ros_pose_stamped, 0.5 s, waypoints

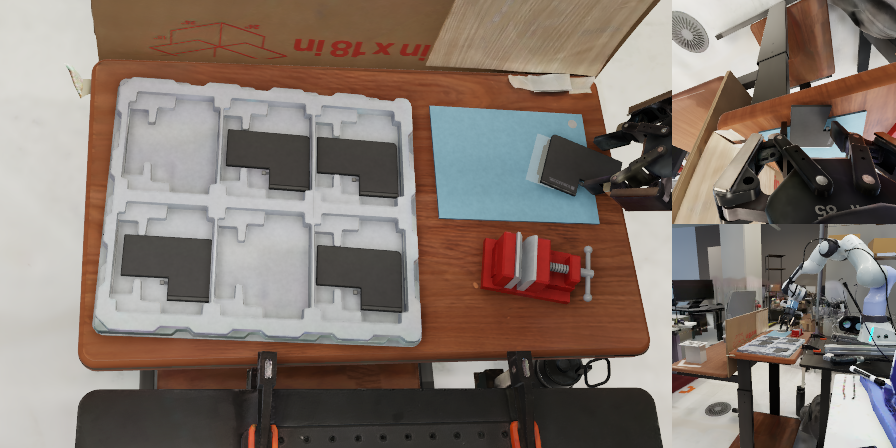R 568 -285 17, 21 48 -85, -92 39 0, 58. Camera 148 200 851, 38 -19 -91, -9 -98 16
pose: {position: {x: 0.5682, y: -0.2855, z: 0.0172}, orientation: {x: -0.531, y: 0.803, z: 0.147, w: 0.226}}
gripper: {position: 0.0577}

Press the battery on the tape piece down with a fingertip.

pose: {position: {x: 0.5759, y: -0.2762, z: 0.0381}, orientation: {x: -0.531, y: 0.803, z: 0.147, w: 0.226}}
gripper: {position: 0.0575}
